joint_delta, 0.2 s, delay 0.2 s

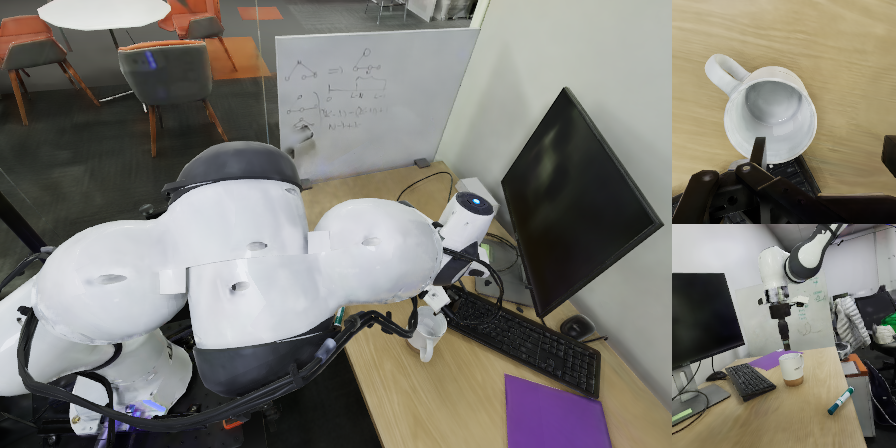R joints -43 45 46 -107 -45 133 9, 627 -3 161, 0 0 -100, -28 96 0, 88. Camera 230 -324 892, 27 62 -74, 95 -31 8

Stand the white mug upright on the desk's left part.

R511521486506478511513458
